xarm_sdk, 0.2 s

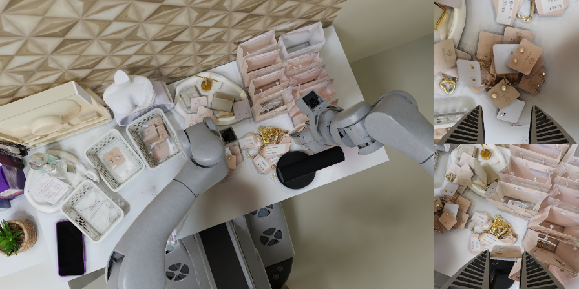R 478 -308 223, 17 10 -98, 30 -95 -4, 42. L 508 -36 87, -5 6 -100, -99 -9 5, 65. Camera 388 -42 1386, 11 -4 -99, -35 -94 0
right.set_servo_cartesian([478.2, -307.8, 222.6, -177.5, -11.0, 17.2])
right.set_gripper_position(299)
left.set_servo_cartesian([507.9, -35.6, 86.8, 177.4, 3.7, -85.0])
left.set_gripper_position(459)

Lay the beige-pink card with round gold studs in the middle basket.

right.set_servo_cartesian([467.3, -354.3, 228.2, -178.7, -7.4, 5.1])
right.set_gripper_position(270)
left.set_servo_cartesian([509.1, -35.0, 85.6, 177.6, 3.9, -85.3])
left.set_gripper_position(467)
